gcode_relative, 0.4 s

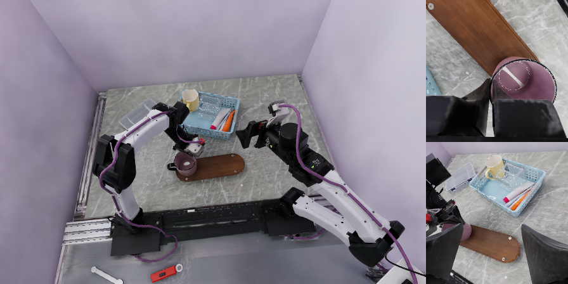R 238 -154 291, 87 43 -26, 35 -89 -30, 88. L 248 61 112, -37 -49 -78, -77 64 -4, 6. Camera -148 -1 940, 47 -3 -88, -10 -100 -2

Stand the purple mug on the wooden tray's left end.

T2 G91 G1 X-0.8 Y0.5 Z1.0 A0.1 B-0.1 C0.2 S0.0
